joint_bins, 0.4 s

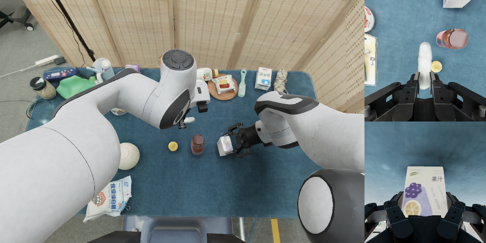R joints -14 24 1 -130 48 120 -17, 452 -221 57, -14 70 -70, -98 -20 0, 65. L joints -30 11 2 -120 0 130 5, 503 -21 199, 0 0 -100, -98 -19 0, 15. Camera 216 -37 864, 39 1 -92, 3 -100 0

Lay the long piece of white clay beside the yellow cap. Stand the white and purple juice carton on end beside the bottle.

127 125 126 130 124 122 132 254 128 128 128 128 128 128 128 1
